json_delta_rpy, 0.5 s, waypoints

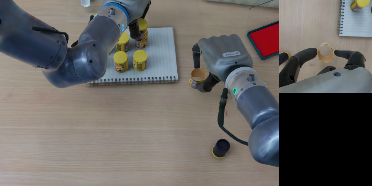R 373 -127 106, -2 24 -97, 100 10 0, 32, tips 15 55 144, 12 123 145, 1 82 87, -17 76 79, -36 79 73. L 486 -6 114, -6 -37 -93, 99 -16 0, 30, tips 12 54 145, 15 120 143, 21 79 98, 37 78 84, 54 84 80. Camera -8 2 879, 41 -1 -91, 0 -100 1

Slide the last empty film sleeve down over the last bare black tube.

{"right": {"position": {"x": -104.0, "y": -43.7, "z": -3.2}, "rotation": {"roll": 0.0, "pitch": 0.3, "yaw": 0.0}, "grip": 0.32, "thumb": {"thumb_x": 0.0, "thumb_y": -0.1, "thumb_z": 0.0}, "index": {"index_x": 0.0, "index_y": 0.1, "index_z": 0.0}, "middle": {"middle_x": 0.0, "middle_y": 0.0, "middle_z": 0.1}, "little": {"little_x": 0.0, "little_y": 0.0, "little_z": 0.1}}, "left": {"position": {"x": 0.3, "y": -9.5, "z": -2.8}, "grip": 0.27, "thumb": {"thumb_x": 0.0, "thumb_y": -0.2, "thumb_z": 0.0}, "ring": {"ring_x": -0.1, "ring_y": 0.0, "ring_z": -0.1}}}
